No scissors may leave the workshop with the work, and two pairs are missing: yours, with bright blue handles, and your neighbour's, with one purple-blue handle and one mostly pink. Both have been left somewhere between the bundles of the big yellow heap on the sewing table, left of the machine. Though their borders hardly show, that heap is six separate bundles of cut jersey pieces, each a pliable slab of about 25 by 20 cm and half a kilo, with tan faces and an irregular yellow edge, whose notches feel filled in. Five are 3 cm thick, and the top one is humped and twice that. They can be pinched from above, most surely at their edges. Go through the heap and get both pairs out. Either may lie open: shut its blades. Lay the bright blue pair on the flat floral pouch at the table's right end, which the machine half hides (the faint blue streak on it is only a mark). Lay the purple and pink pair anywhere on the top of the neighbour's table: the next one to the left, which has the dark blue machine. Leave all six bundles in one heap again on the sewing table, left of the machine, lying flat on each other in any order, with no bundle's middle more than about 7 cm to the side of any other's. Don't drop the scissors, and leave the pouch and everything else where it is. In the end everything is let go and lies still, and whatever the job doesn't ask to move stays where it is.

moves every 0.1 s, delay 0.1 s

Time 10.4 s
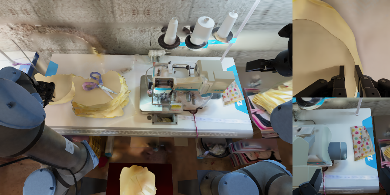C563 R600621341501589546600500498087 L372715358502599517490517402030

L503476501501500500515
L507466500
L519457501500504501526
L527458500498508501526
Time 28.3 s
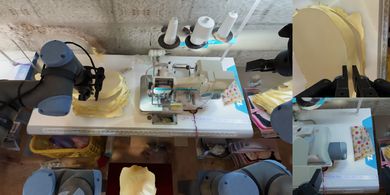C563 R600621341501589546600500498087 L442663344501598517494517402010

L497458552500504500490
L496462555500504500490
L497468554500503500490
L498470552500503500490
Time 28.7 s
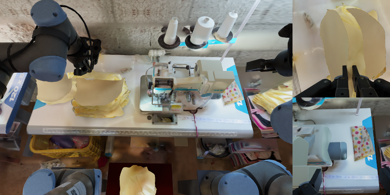C563 R600621341501589546600500498087 L441646365502598517489517402009

L499471550500503500490
L499470550500504500490
L499470550500504500490
L499470550500504500490
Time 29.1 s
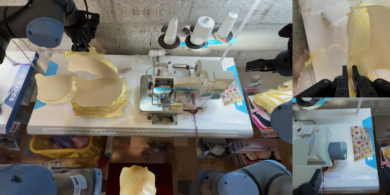C563 R600621341501589546600500498087 L441637381502598517485517403009

L499471550500503500490
L499471550500503500490
L499471550500504500490
L499470550500504499490
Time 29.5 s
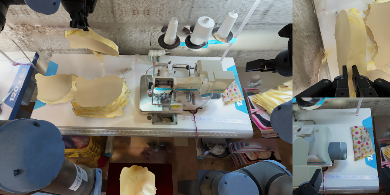C563 R600621341501589546600500498087 L440626399503598517481517403009

L499471550500504499490
L499471550500503500490
L499482532
L499492514
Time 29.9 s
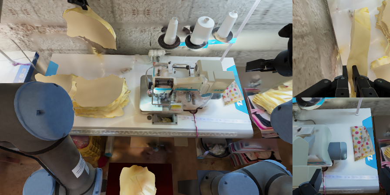C563 R600621341501589546600500498087 L439614419504598517477518404009

hold
hold
hold
hold
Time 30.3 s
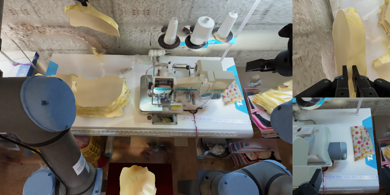C563 R600621341501589546600500498087 L439614418504598517477517404009

L486511507
L448538522
L396575534
L416560525
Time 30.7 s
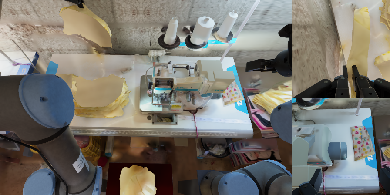C563 R600621341501589546600500498087 L428622423504598517476518404009

L399572516
L388581505
L398573502
L421558493
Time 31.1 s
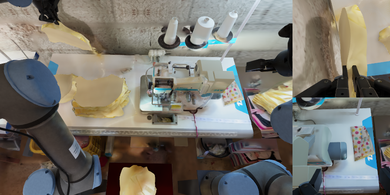C563 R600621341501589546600500498087 L389650428504598517476517404009

L448540492
L454534491
L490509498
hold
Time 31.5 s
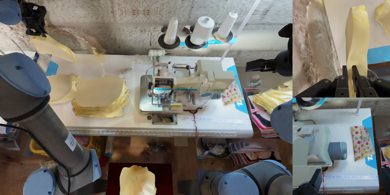C563 R600621341501589546600500498087 L370664426504598517476517404009

hold
hold
L498500496
L493500483
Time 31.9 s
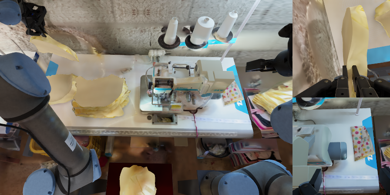C563 R600621341501589546600500498087 L370664426504598517476517404009

L487501463
L482502445
L482505431
L484509422
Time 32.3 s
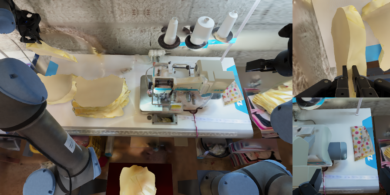C563 R600621341501589546600500498087 L365665408504599517476517404009

L489513417
L495517418
L501519424
L504519434
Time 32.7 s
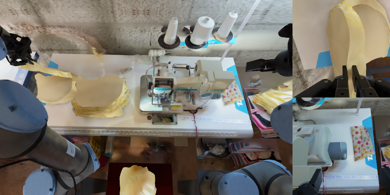C563 R600621341501589546600500498087 L363670382504599517476517404009

L505517449
L504512468
L502505486
L501501496
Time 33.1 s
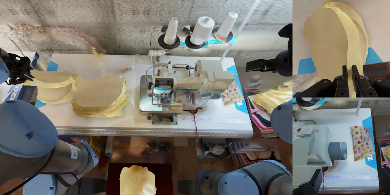C563 R600621341501589546600500498087 L364676365504598517476517404009

hold
hold
hold
L498515497
L496549490
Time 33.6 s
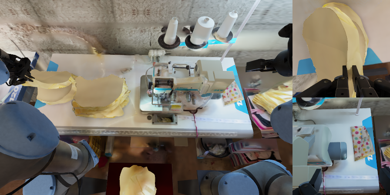C563 R600621341501589546600500498087 L364677365504598517476518404009

L497578481
L500572479
L502538487
L501511496
